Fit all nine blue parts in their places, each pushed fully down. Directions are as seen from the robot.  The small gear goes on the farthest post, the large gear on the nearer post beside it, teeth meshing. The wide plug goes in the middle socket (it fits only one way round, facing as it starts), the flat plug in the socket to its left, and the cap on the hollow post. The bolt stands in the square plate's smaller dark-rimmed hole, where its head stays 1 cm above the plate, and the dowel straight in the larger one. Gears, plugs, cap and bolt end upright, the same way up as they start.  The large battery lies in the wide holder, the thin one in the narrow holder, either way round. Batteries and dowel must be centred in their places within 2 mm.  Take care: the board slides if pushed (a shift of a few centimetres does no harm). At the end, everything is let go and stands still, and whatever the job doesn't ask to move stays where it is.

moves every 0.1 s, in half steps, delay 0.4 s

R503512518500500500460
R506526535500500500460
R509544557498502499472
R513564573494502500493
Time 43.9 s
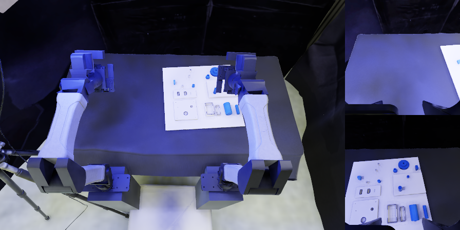C562 R557673375502568573600501496074 L430673378501567574600501498074

R515564565492502500509
R517560566494502500500
R518554570
R518556577498502499500
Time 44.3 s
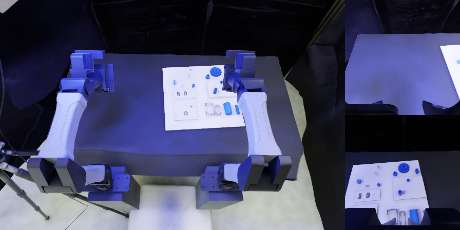C562 R557675380502567574600501496029 L430673378501567574600501498074

R519560581496502499500
R519560581
R521558582
R521560580496502499500
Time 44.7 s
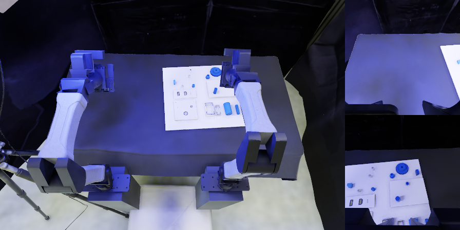C562 R559684390503570571600501495030 L430673378501567574600501498074

R521562580
R520564577
R520568565
R518566550494500498500
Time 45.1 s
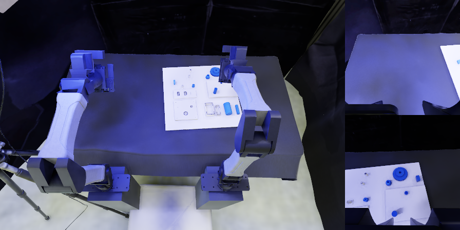C562 R561692402504571570600501494030 L430673378501567574600501498074

R515562540
R513554533
R512542523
R510542514
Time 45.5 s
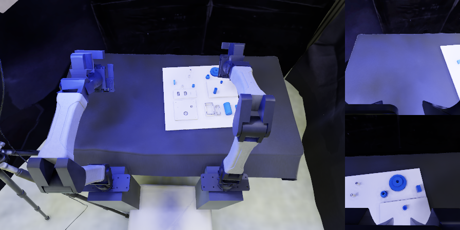C562 R563700413505572570600501493030 L430673378501567574600501498074

R510544507
R509548505
R508554500494500500500
R509558497492500500500
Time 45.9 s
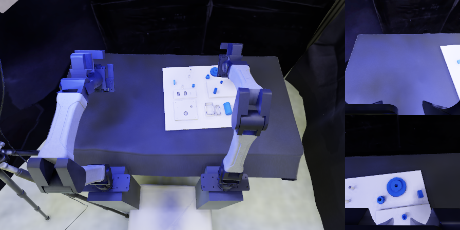C562 R563704418505572570600500493030 L430673378501567574600501498074

R509564492489500501500
R508570488487500500500
R507568483487500500500
R508566481485500500500
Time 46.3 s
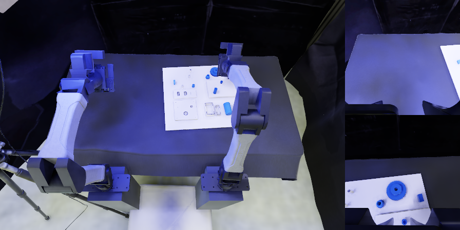C562 R563705420505570572600500493030 L430673378501567574600501498074

R508562480485500500500
R508558481485500500500
R508558481485500500500
R508558480485500500500
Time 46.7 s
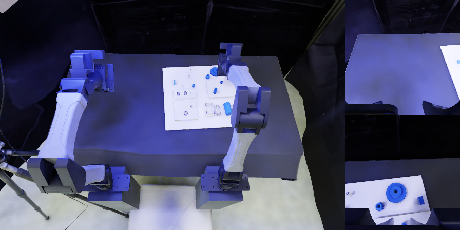C562 R563706421505569573600500493030 L430673378501567574600501498074

R507554479487500500500
R505536485489500501500
R501512496
R497494501
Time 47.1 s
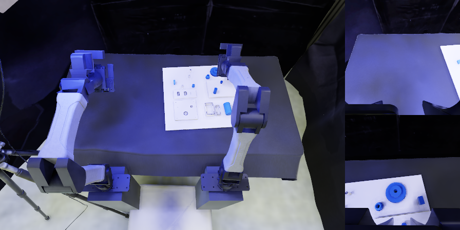C562 R564708421505569572600500493030 L430673378501567574600501498074

R497490503
R497490503
R497490503
R497490503
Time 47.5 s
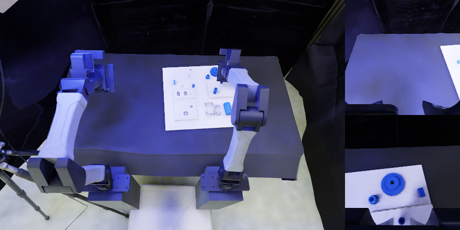C562 R565714418505574568600499493030 L430673378501567574600501498074

R497490503
R497490503
R497492501
R498494499
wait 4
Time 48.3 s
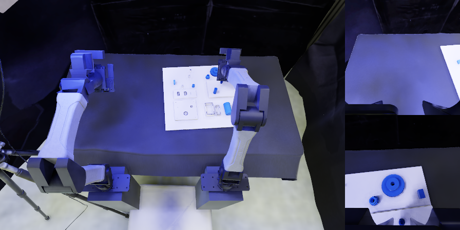C562 R565714419505573568600500493030 L430673378501567574600501498074

hold
R500496500
R499496502
R500506500
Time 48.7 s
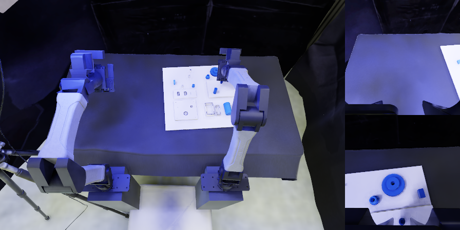C562 R564714419505573568600500493030 L430673378501567574600501498074

R498514499497500501500
R499516497
R499522497
R499528496494502500500
R499534496492502500500
R501536496492502500500
R502542494491502501500
R502544494489502501500
R500540494492500500500
R500536494492500500500
R500530494494500500500
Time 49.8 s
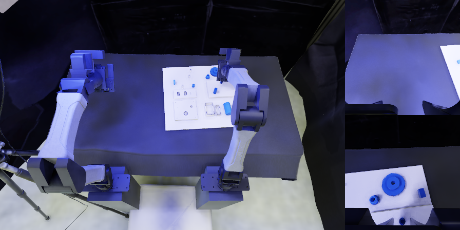C562 R564714418505574567600500493030 L430673378501567574600501498074

R500530494494502500500
R500530494494502500500
R500530494494502500500
R501528496494502500500
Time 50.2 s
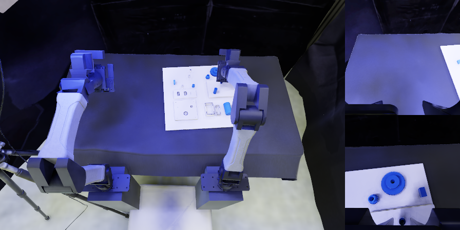C562 R564716418505575566600500493030 L430673378501567574600501498074

R501522496
R501512498
hold
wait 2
R501500498500500500469
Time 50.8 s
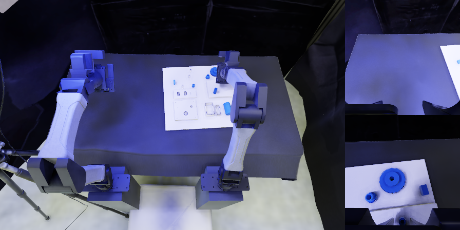C562 R564720418504577564600500493030 L430673378501567574600501498074

R500500500500500500469
R500500500500500500482
R501500498500500500491
R500500500500500500491
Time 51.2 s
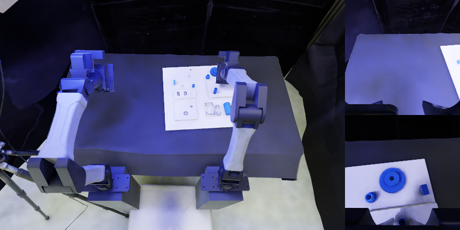C562 R564720418504577564600500493024 L430673378501567574600501498074

R500500500500500500491
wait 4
R499472502506500500491
R500444506513500500491
R500416508520500498491
R501388511526500498491
R501380509528500498491
R501384511528500498491
R501398504520496498491
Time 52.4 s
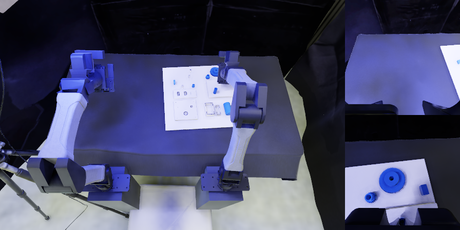C562 R564719418505577564600500493009 L430673378501567574600501498074

R499406502511494497491
R479408481505490497491
R459400464503484499491
R440416444499478497491
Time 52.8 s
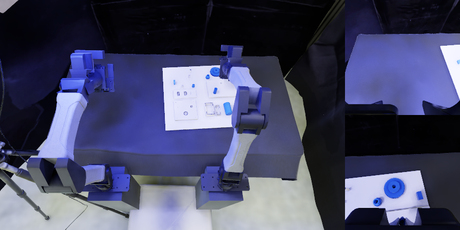C562 R564707419505570571600500493009 L430673378501567574600501498074

R423436438499474497491
R425460443497474497491
R427486433492474498491
R431500426488474498491
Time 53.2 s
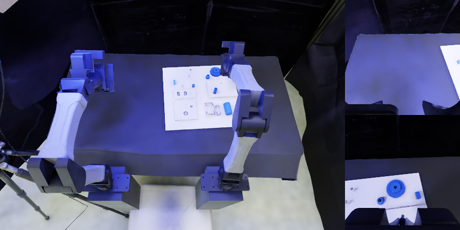C562 R563699416504570571600500494009 L430673378501567574600501498074

R438500430488476498491
R433492431490474497491
R431486432492474498491
R437488434494476498491
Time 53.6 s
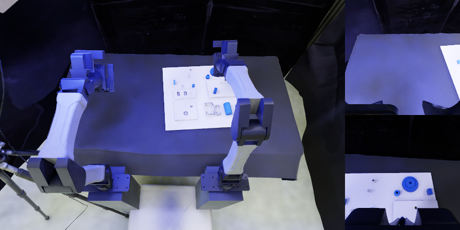C562 R552694410497571571600499505009 L430673378501567574600501498074

R433490431494476500491
R434492429492478500491
R439492433494480500491
R439504435494482500491
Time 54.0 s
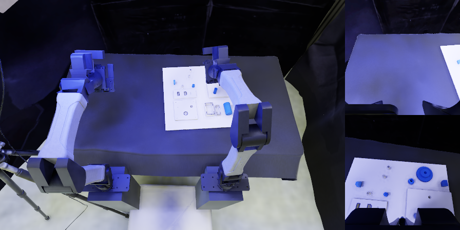C562 R542696401491575565599499516009 L430673378501567574600501498074

R441516433496484501491
R453516443496490501491
R467530465498494499491
R483530486500500500491
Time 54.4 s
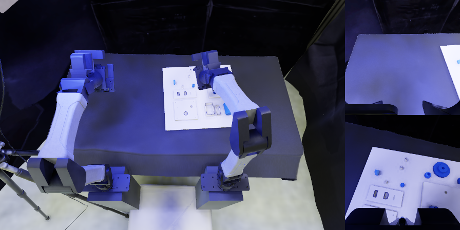C562 R532697393484578561596499526009 L430673378501567574600501498074

R492536498
R494532506504502499491
R493530510
R494528513504500499491
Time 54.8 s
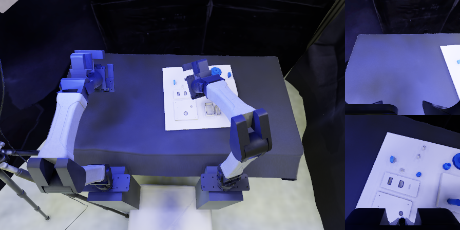C562 R524703384480582554594501533009 L430673378501567574600501498074

R495524511
R496522511504502499491
R496518511504502499491
R497518510503502499491
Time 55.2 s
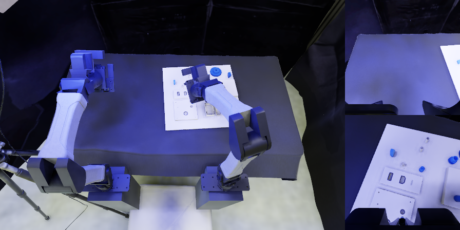C562 R524709382481583553594501533009 L430673378501567574600501498074

R497518510
R498518508
R498512506
R498508508
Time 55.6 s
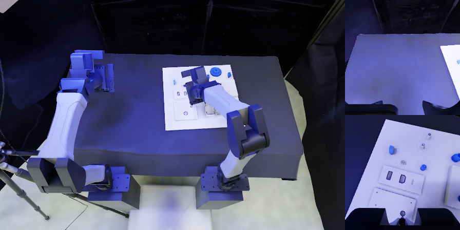C562 R524712383481583552595501532009 L430673378501567574600501498074

R497502510
R497502510
R498502508
R498502508
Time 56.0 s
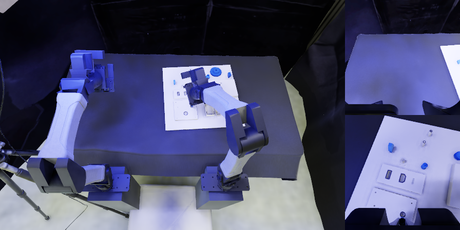C562 R524714382481584551595502532009 L430673378501567574600501498074

R498502506
hold
hold
hold
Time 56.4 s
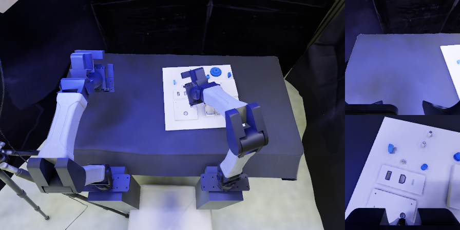C562 R523714383481583552595501532009 L430673378501567574600501498074

hold
hold
hold
R501508496496498499491
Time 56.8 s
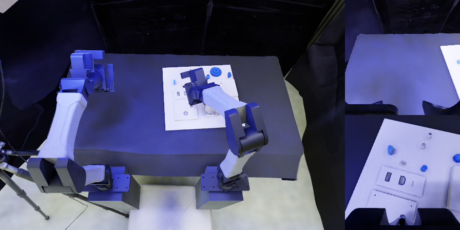C562 R523715384482582553595500532009 L430673378501567574600501498074

R501514496494498498491
R501514496
R501512496494498498491
R501510496
R501512496494498498491
R501514496
R501510496
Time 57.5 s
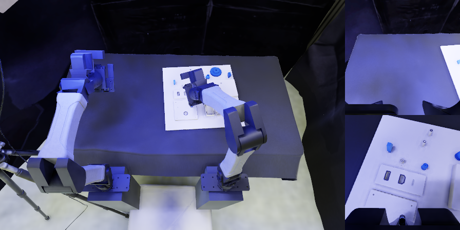C562 R523717383482584552595500532009 L430673378501567574600501498074

R502510494
R502504494
R502504494
R502504494
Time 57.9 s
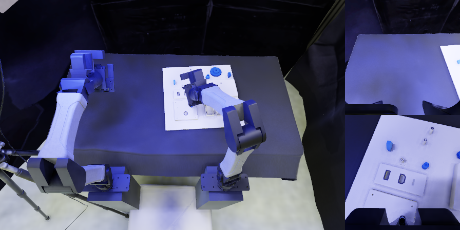C562 R523718383483584551595500532009 L430673378501567574600501498074

R502504494
R502504494
R502504494
R502504494
R502504494
R502502494
R502502494
R502502494
R504502495
R504502495
R504502495
R502502494
R502502494
R502502494
R502502494
R501502496
R501502496
R501502496
R501502496
R501502496
R501502498506500502491
R501502498515500505491
R500502500523500507491
R501500503529500509491
R499504504523500507491
R498500508517500505491
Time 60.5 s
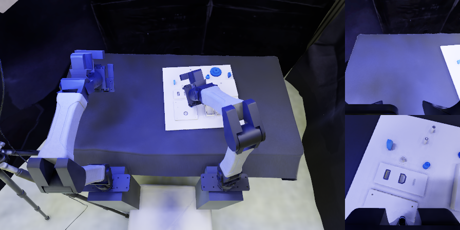C562 R523719383482584551595500533009 L430673378501567574600501498074

R497504510511500504491
R496508511511500504491
R496508511510500503491
R497508510510500503491
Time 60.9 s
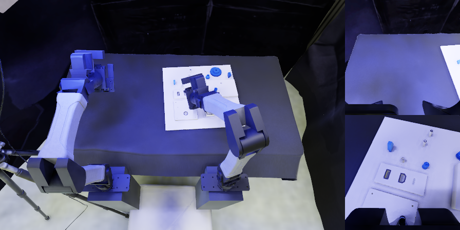C562 R524720383480579558595500533009 L430673378501567574600501498074

R497508510510500503491
R497508510508500502491
R497508510508500502491
R497508510508500502491
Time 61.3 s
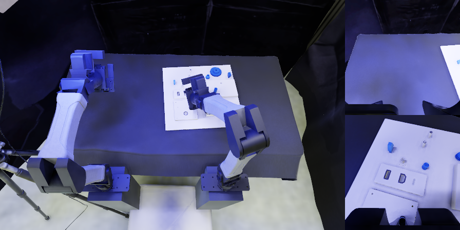C562 R524720383479578560595500533009 L430673378501567574600501498074

R497508510508500502491
R497506510508500502491
R498496506504500501515
R500486500500500500515
R499452502504500501514
R496410513513500504500
R510362541529508509512
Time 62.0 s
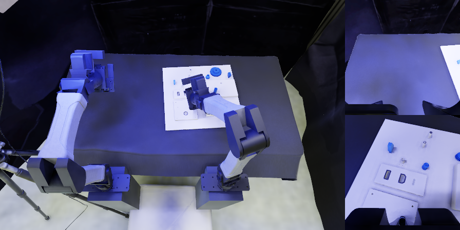C562 R524720383479577560595500533010 L430673378501567574600501498074

R528328559540514512512
R524354558538512512506
R546400562531518508500
R557444558522522505500
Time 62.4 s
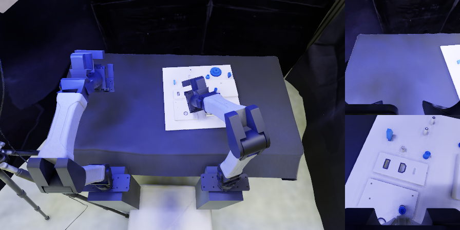C562 R525720378482583553595500533026 L430673378501567574600501498074

R569462559518524502500
R577466570520526502500
R576466578522526503500
R575466582525526501500
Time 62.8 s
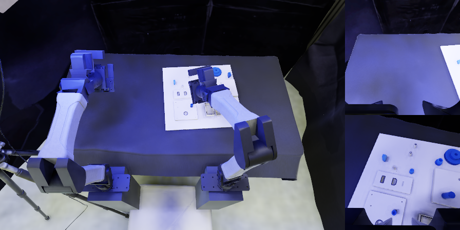C562 R530706383483577561597500526035 L430673378501567574600501498074

R567462588529522503500
R556458589531518501500
R545452591535514501500
R537446591537512501500
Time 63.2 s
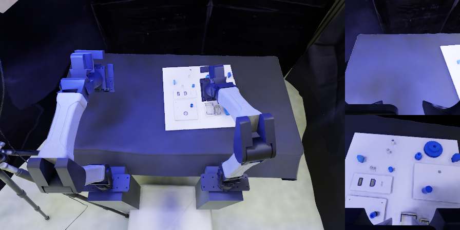C562 R543708386492579560599500513035 L430673378501567574600501498074

R526442586537508501500
R518446583537506501500
R511452579535504501500
R507456578534502500500
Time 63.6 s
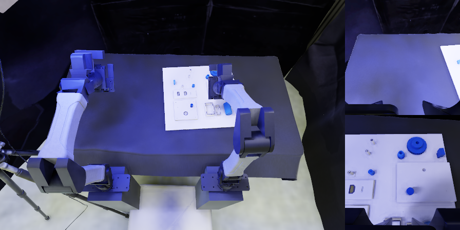C562 R551711389498581559600500504035 L430673378501567574600501498074

R507458578534502500500
R509456578535502501500
R509454580536502499500
R509452578535502501500
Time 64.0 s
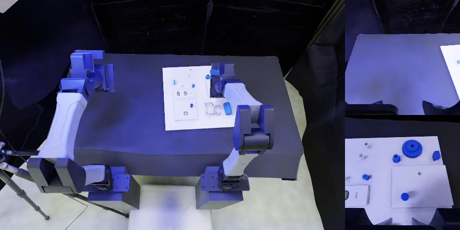C562 R553712392499580560600500502035 L430673378501567574600501498074

R508448574535502501500
R508444569535502501500
R508440569535502501500
R508442568534502500500
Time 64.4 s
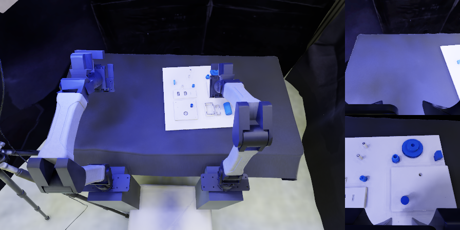C562 R553715394499580560600500502035 L430673378501567574600501498074

R509442566534502500500
R508446561532502499500
R504456549527502500500
R501468536521500500500
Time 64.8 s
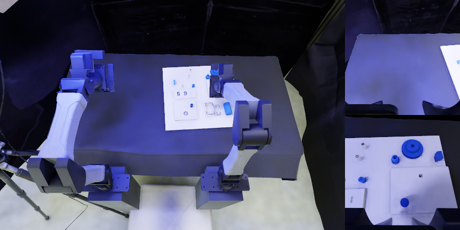C562 R554715395499579561600500502035 L430673378501567574600501498074

R501476525515500500500
R499482516511500499500
R500488508
R499492502
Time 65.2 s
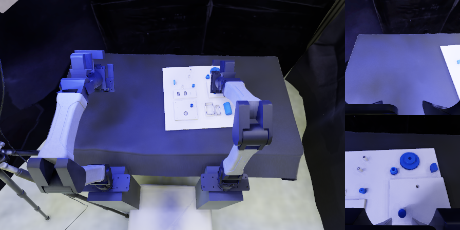C562 R554711400500574567600500501035 L430673378501567574600501498074

R499496497
R499498496
R499498496
R499498496
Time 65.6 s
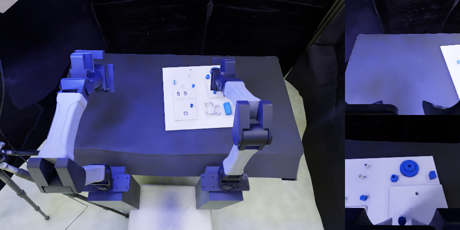C562 R554709403500570571600500501035 L430673378501567574600501498074

R499498496
R499498496
R499500496
R499502496
R499504496
R500506494
R502506494
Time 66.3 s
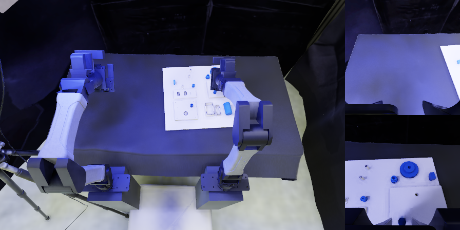C562 R554708403500569572600500501035 L430673378501567574600501498074

R501506496
R501506496
R499522496489500501500
R500534494483500501500
R499536496483500501500
R499544497483500501500
R499550497483500501500
R499552496483500501500
R499548497483500501500
